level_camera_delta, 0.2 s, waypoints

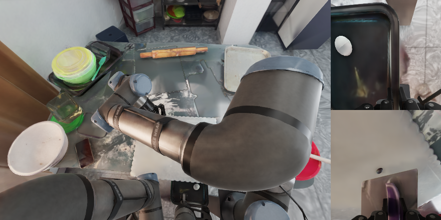R -43 676 283, 55 79 -28, 67 -22 71, 19. L 42 818 -74, 2 98 17, -9 17 -98, 12. Camera 773, -4 88 47, 100 5 0

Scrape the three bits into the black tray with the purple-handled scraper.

R495495492493495498481 L501500501500500500488
